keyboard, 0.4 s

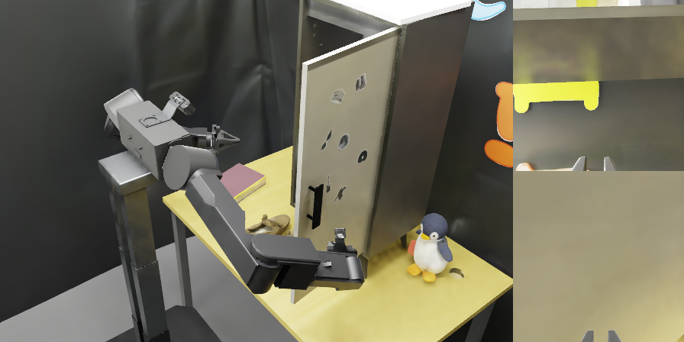R 216 1033 1129, -10 20 97, 99 0 11, 7. L -75 1002 1661, 100 6 3, -6 100 2, 8. Camera 1394, 0 56 83, 100 0 0

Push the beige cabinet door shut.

R> x1 L> a9 f1 w6
